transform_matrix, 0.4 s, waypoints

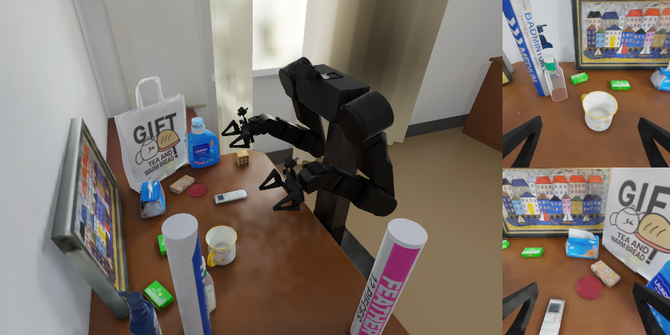R 416 -196 229, 97 0 -26, -1 -100 -1, 99. L 416 196 233, 97 0 -26, 0 -100 -1, 99. Base. Camera 734 832 826, -31 -76 -56, -93 38 0
right matrix: 0.262 -0.005 0.965 0.416 -0.007 -1.000 -0.003 -0.196 0.965 -0.005 -0.262 0.229; gripper: 0.099
left matrix: 0.256 -0.003 0.967 0.416 -0.006 -1.000 -0.001 0.196 0.967 -0.006 -0.256 0.233; gripper: 0.099
base: 0.000 0.000 0.000

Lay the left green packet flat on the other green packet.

left matrix: 0.370 0.072 0.926 0.556 0.053 -0.997 0.056 0.213 0.927 0.028 -0.373 0.234
base: 0.001 0.000 0.000
